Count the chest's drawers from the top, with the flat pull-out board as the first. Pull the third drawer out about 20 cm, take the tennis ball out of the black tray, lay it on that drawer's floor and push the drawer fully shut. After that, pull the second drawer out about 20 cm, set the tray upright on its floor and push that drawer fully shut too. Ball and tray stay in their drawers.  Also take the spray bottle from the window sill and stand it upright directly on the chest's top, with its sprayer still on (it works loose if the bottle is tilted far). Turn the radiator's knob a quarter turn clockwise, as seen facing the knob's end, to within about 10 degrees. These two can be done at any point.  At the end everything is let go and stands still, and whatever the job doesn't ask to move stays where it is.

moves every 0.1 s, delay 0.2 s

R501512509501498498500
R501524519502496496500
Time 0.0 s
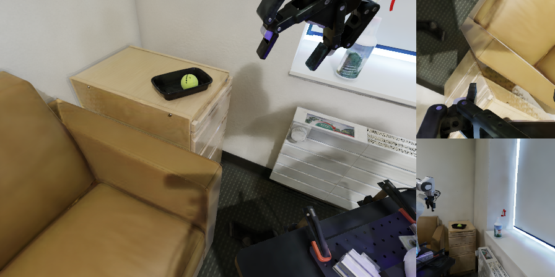C544 R534539331472596506406474478089e625446238

R502527522502496495500
R502533528503495494500
R503536532503494493500
R502538536504493492500
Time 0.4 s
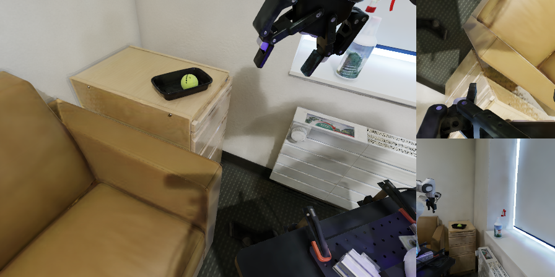C544 R534545334475597506406477475089e621444243

R501530530503494493500
R499530532503494494500
R498530534503493494500
R499534537503493493500
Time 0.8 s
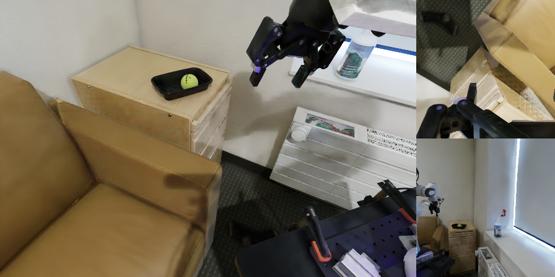C544 R535555341481598508406484470088e615440252

R498528531502494494500
R498530532502494494500
R497532534503493494500
R498535537503493493500
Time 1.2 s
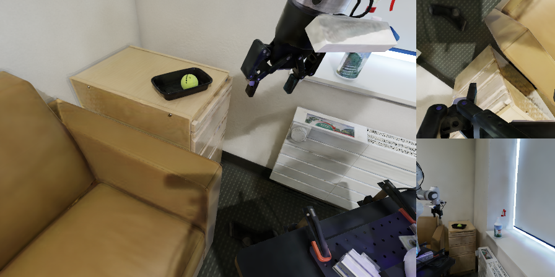C544 R536565349487599510407491464088e606438265

R497530531502495495500
R496532532502495495500
R496533534503495495500
R496536536503495494500
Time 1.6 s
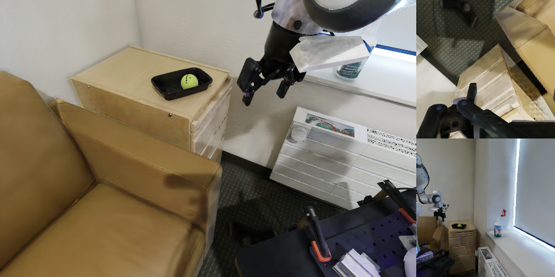C544 R537574357492599511410498457088e599438277

R496530530502497496500
R495532531502497496500
R496533534503496495500
R498536538504495494500
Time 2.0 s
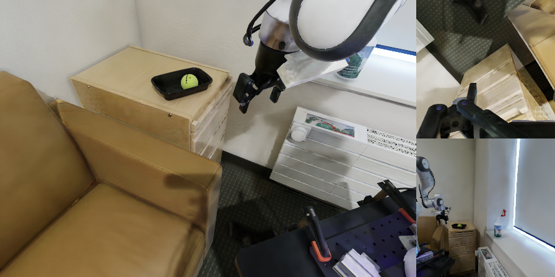C544 R538583363497599513412504453088e595441289

R497531533503497496500
R496533532502497496500
R495535533503496496500
R495537536504495495500
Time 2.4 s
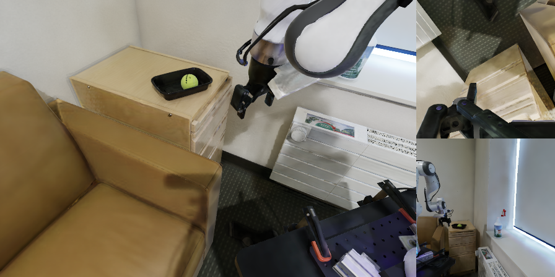C544 R539593372503599516415511448088e590446302

R495531530503496496500
R494534530503496497500
R493536531504495497500
R494540534504495497500
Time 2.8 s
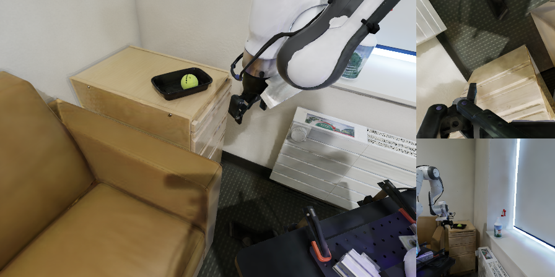C544 R539603379507598518418516444088e585453312

R495534529504496497500
R493536528504496498500
R492538528504495499500
R491542529504495499500
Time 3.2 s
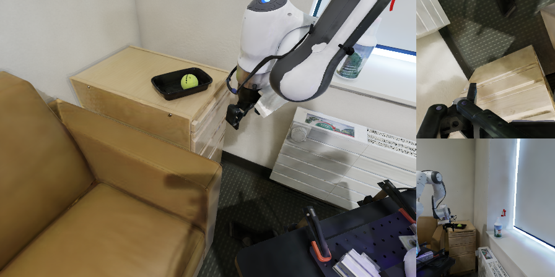C544 R539612384509598520422519441088e580459319

R492535525504496500500
R491538524504496501500
R489540523504496502500
R488544524504495503500
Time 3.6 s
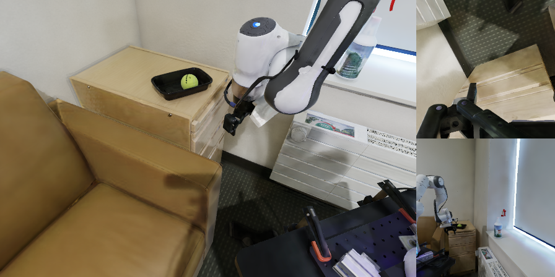C544 R538622389509597522425521438088e574468325

R490537521503496502500
R489540519503496504500
R486541517503496505500
R485545517504496507500
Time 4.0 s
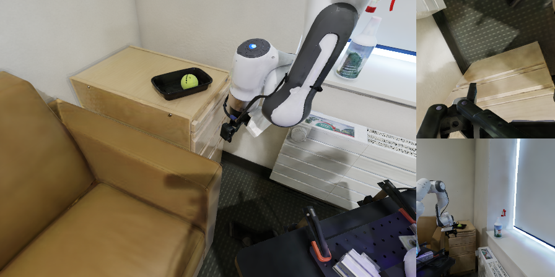C544 R536634393506597524427521435088e569479330

R487538514503496506500
R485540512503496507500
R483541510503496508500
R481544510503496510500
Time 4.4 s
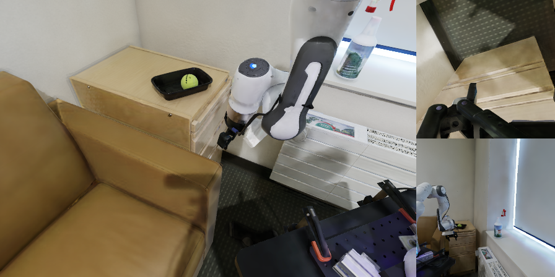C544 R533647395499597525428517432088e564492333

R484537509502497508500
R483540508502497509500
R481541508502497510500
R480543509502498512500
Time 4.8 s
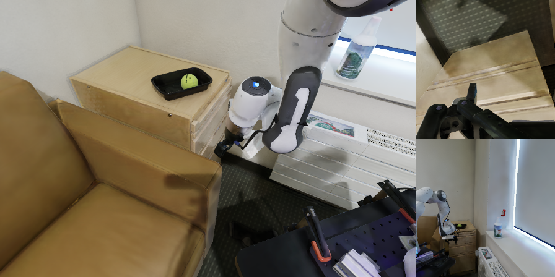C544 R529657395491596526430512430088e561503335

R483538508502498510500
R484535508502498509500
R485530509502498508500
R486525511502498508500
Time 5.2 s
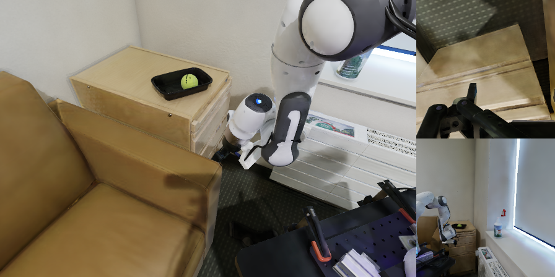C544 R525668394482595525430506428088e560515336

R488521511502498507500
R489518510502498507500
R490514509502498506500
R491512509502499506500
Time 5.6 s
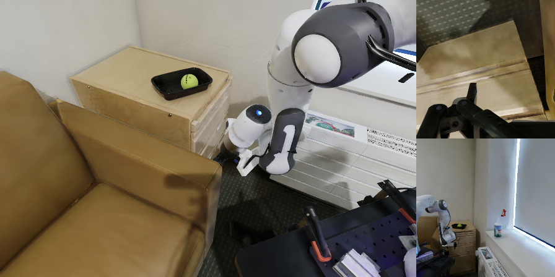C544 R523675394477594525431502427088e560525337

R491511508502499505500
R492510508502499505500
R492510507501499505500e515516507
R493507507501499504500e515512508
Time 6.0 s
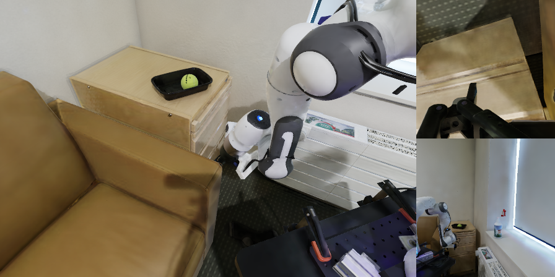C544 R521679395473593525432500427088e562530337

R495504507501499504500
R498502508
R499501508
R498500508
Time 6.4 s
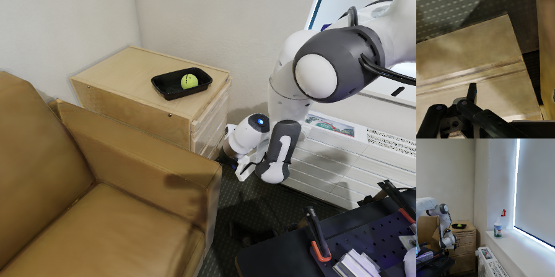C544 R520681394470592525433498426088e564533338

R497500507
R498500505
R499501503
R500501502
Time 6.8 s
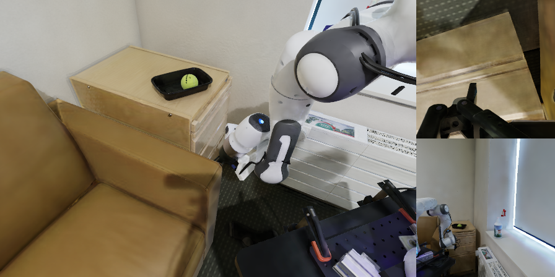C544 R519681396469592526433498426088e565533339

hold
hold
hold
hold
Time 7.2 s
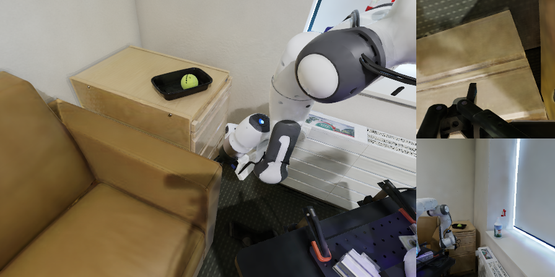C544 R519681396469591526433498426088e566534339

hold
R487499503
R474498506
R467498509
R465499512500499499500
R472500512
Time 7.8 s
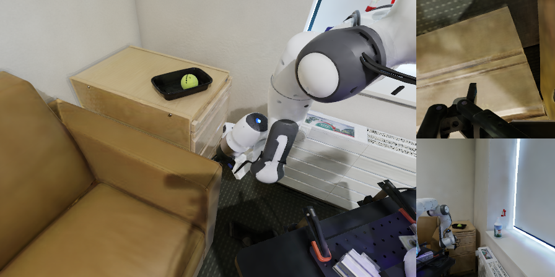C544 R515681397468591526432498426088e566534339

R479502513
R487504513
R491505511
R495505511
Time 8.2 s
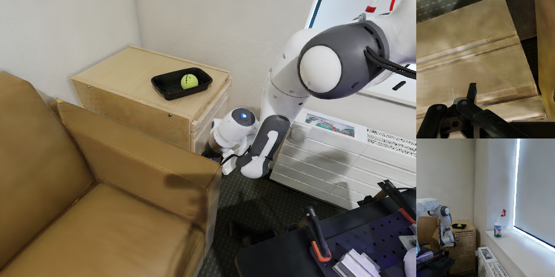C544 R505679401468591526432497426088e568536340

R497505510
R501504512
R504503513
R508501515
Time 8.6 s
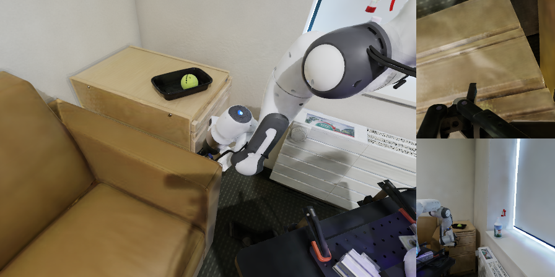C544 R504680404468591526432497426089e571538341

R513499521
R521497525502500497500
R529495530502500497500
R539494525502501496500
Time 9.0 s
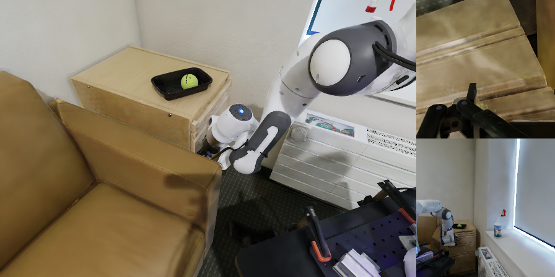C544 R503680405466591524434495425089e575540343

R548494521502501495500e512482510
R561494515501502493500
R572493510501502491500
R570493511500502491500
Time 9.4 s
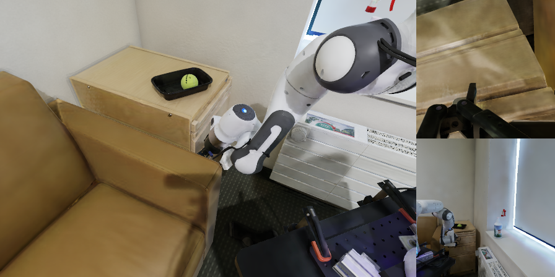C544 R505680404464591522435493424089e578539344

R575492508500503490500
R579492506499503489500
R570492510500503490500
R569491510500504490500
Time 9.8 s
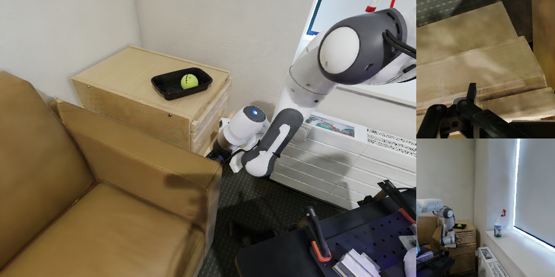C544 R515680399466592520436493423089e580535346

R572491509500504490500
R578491506500504490500
R579490505500504489500
R583490504500504489500
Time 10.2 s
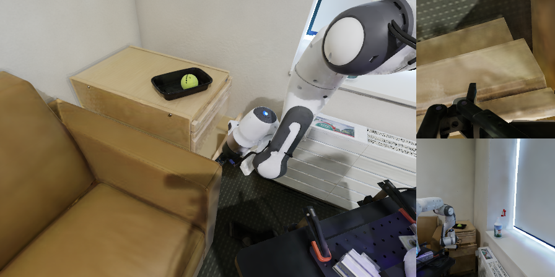C544 R524680395468593518436493423089e581530347

R570490509500504489500
R571489509500504489500
R567489510500504490500
R570489509500504490500
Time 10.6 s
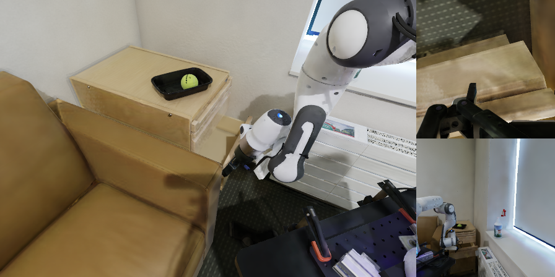C544 R536681390471595515436493423089e582527348

R574489507500504490500
R570489509501504490500
R565488511501504491500
R546490503502503492500e491481497
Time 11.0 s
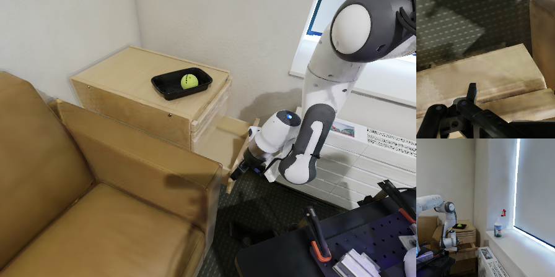C544 R544681386474596513436493424089e582524348

R529491495503503492500
R514492486503503493500
R509492487502502493500
R505475485501501495500
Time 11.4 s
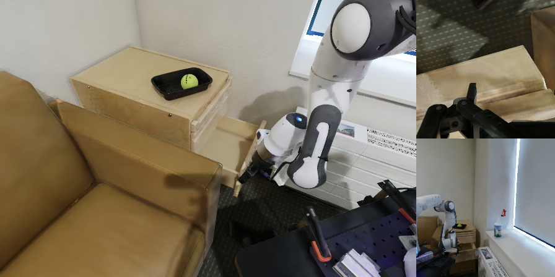C544 R551681383477596514434496425089e580522347

R504458485
R506435491e494433493
R506419496e503417492
R501411505502502498500
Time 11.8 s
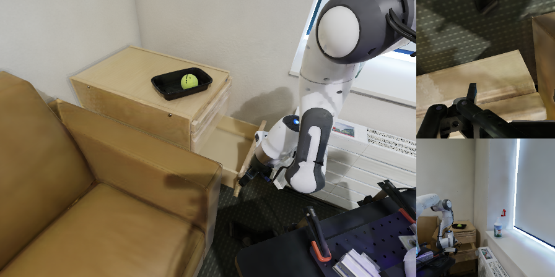C544 R550678380480597515434498425089e573519344

R497410510503503498500
R494416517504504497500
R492422522504505496500e505427476
R489427526505505496500e504435474
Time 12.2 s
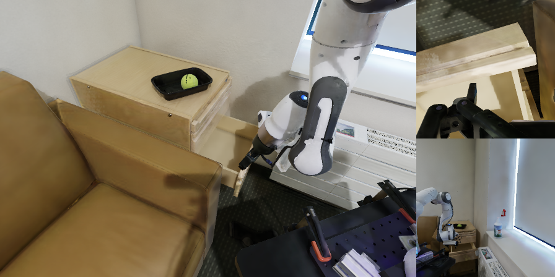C544 R547654387478595521433501426089e573499342

R486430527505506496500
R485432527505506496500
R485433527506506497500
R484433528506506497500
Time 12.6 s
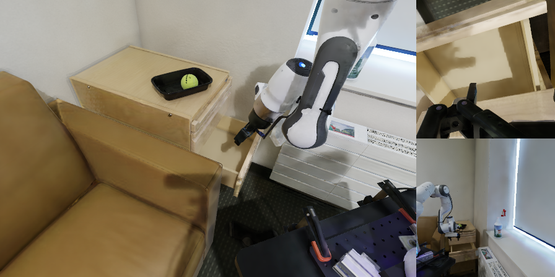C544 R541635399481594529430507429089e574484336

R485433530506506497500
R483435532506507497500
R481436535506507498500
R473441536504508499500
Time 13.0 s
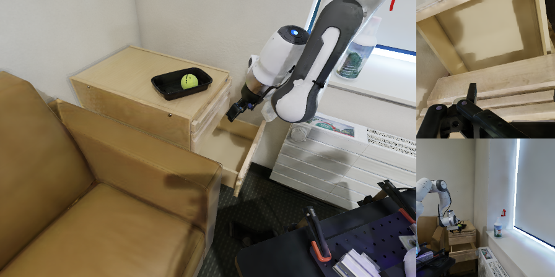C544 R535619409482592536428512432089e575475331

R467446536502508501500
R463458531500508502500
R463469527498507503500
R465478524497507503500
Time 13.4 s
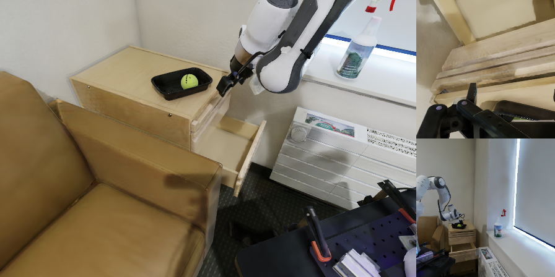C544 R524601422484589542424516437089e576469327

R476487516497505502500
R473494516496505503500
R469498517495504503500
R464499519494504504500
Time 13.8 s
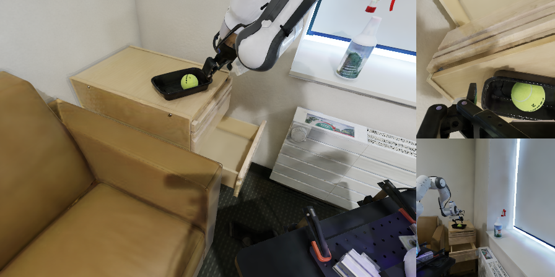C544 R516594428483589541421513440089e577470328

R469500516495503503500
R472501515496503502500
R476502513496502502500
R478502511496502502500
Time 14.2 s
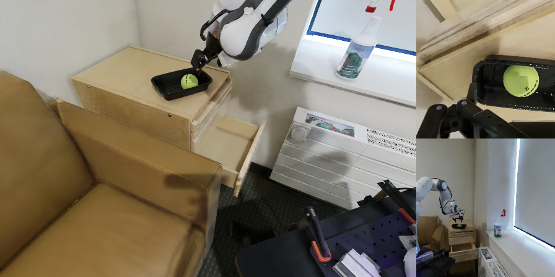C544 R506593432480590538419507442089e577474331

R481501510497502501500
R484501509497502501500
R486501507497501500500
R488501505
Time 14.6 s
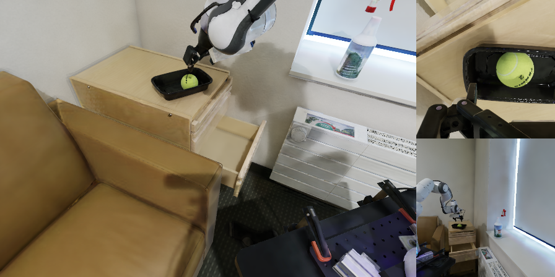C544 R500593436478591536418503443089e576478334

R489501504497501500500
R490501503
R490501503
R493501502
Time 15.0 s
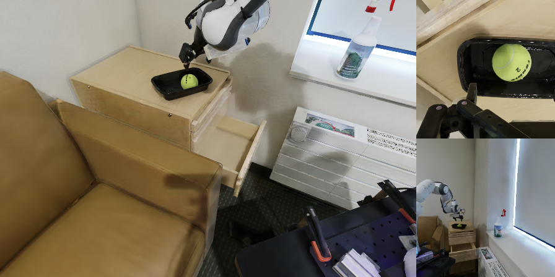C544 R497592437477591535417501444089e575481335

R495502500
R497502499
R498502498
R498502497
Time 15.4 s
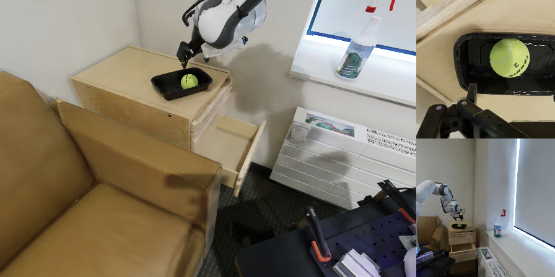C544 R495592438477591535417500444089e575482335

R498501497
R498501497
R499500498
hold
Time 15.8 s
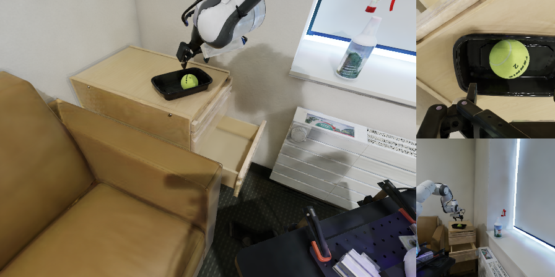C544 R495593438477591534417500444089e575482336

hold
hold
hold
hold
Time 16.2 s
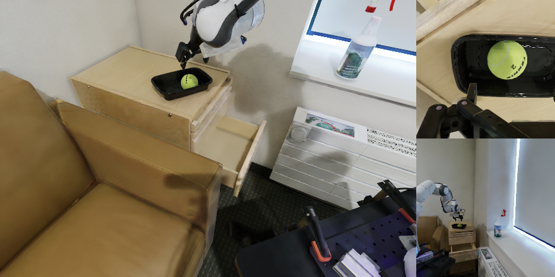C544 R494593438478592533417500444089e574483336

hold
R498513503498500499500
R496525505496500498500
R492538509496500497500
R488546512496500498500
R488538512
R489535514
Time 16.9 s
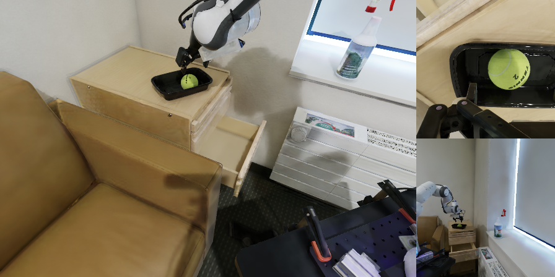C544 R494599438480593530417500444089e573487337

R490531515
R491528515
R492526515
R493520513501500500460
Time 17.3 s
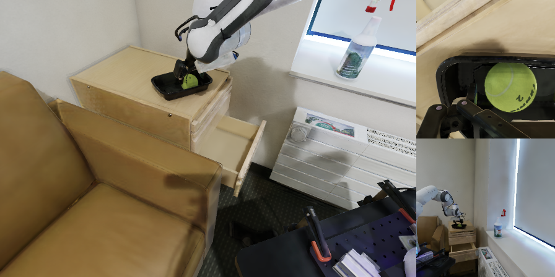C544 R492611440481594528417500444089e570499340

R495513511501500500460
R496506508501500500460
R498501506501501500460
R499499505500501500460
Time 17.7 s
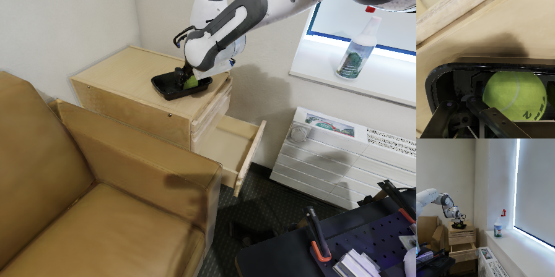C544 R490616442481594528418500443070e569506341

R500498504500501500460
R501498503500501500460
R501499503
R502485501
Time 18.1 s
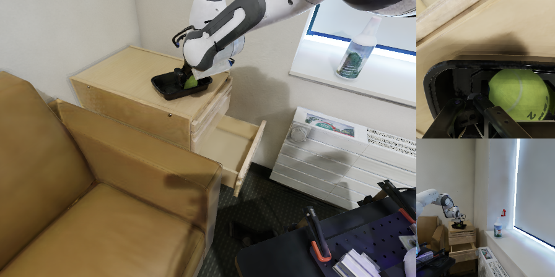C544 R490616443481594528417500444064e568507341

R504470500
R506450498
R510434495
R511445491
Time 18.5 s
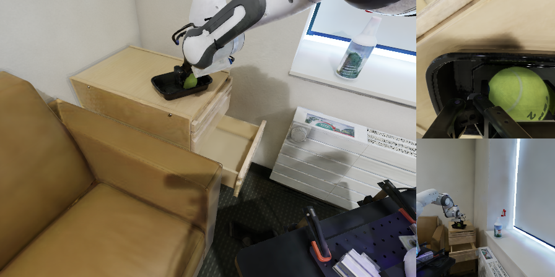C544 R489613444481594529417500444064e568505341

R512464488
R511484486
R509497486
R508501488
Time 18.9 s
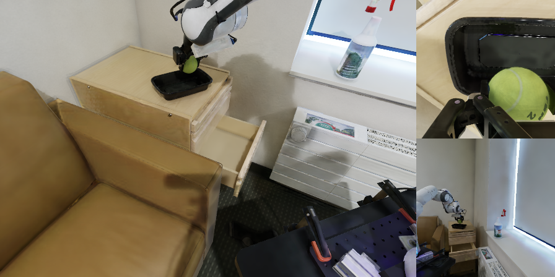C544 R490598446481594530417501444064e570497339

R507499490
R506496492
R504497493
R502500494
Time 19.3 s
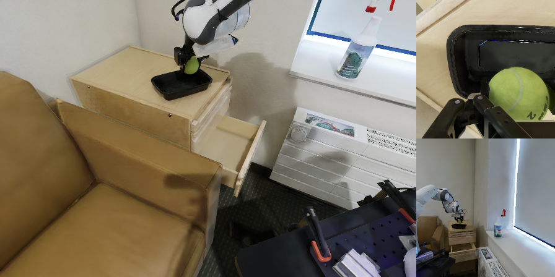C544 R491598444482594528417500445064e571494339

R501502496
R499503499
R499503501
R499502503
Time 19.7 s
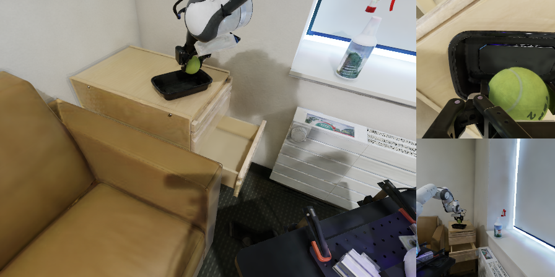C544 R492598442482594527417500444064e572492339

R499501503
R499500504
R499500503
R499501503
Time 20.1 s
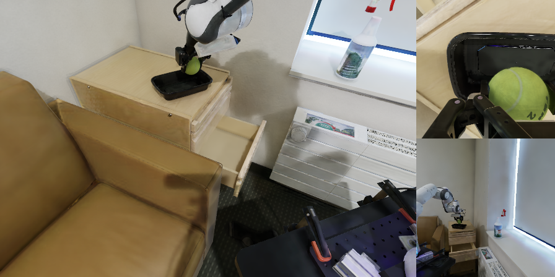C544 R492598442481594527417500444064e572492339

R499501503
R499501503
R499501503
R499501503
R499501503
R499501502
R499502502
R500502501
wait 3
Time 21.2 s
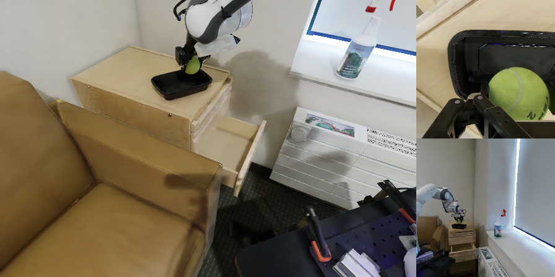C544 R492598442481594528417500444064e572492339

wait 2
R513499492502499499490
R526500484503499498490
R529500482503499498490
R539497474502500497490
